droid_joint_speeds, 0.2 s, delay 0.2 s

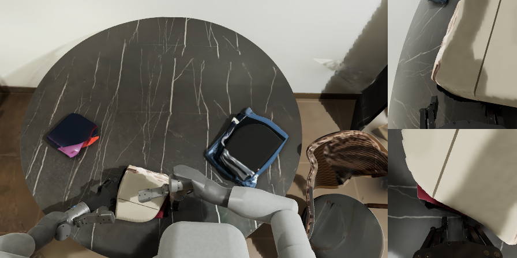R joints 57 0 -90 -71 0 55 57, 328 121 14, -3 16 -99, 97 24 1, 23. L joints -45 79 109 -85 4 -32 32, 361 343 48, 71 -58 -40, -60 -20 -77, 68. Camera 19 34 1240, 47 2 -88, 8 -100 2

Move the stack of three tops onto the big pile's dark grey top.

[0.00, 0.00, 0.00, 0.00, 0.00, 0.00, 0.00, 0.68, -0.02, -0.06, -0.01, 0.12, 0.46, 0.06, 0.20, 0.00]
